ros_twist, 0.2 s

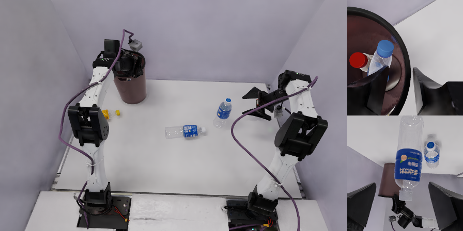R 425 -309 185, 17 48 -86, -98 15 -11, 85. L 585 217 241, 70 -48 -52, -56 -83 1, 42. Camera -125 29 874, 57 0 -82, 3 -100 1

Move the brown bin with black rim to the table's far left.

right_twist: {linear: {x: 0.000, y: 0.000, z: 0.000}, angular: {x: 0.00, y: 0.00, z: 0.00}}
right_gripper: {position: 0.085}
left_twist: {linear: {x: 0.001, y: 0.009, z: 0.000}, angular: {x: 0.00, y: 0.00, z: 0.02}}
left_gripper: {position: 0.082}
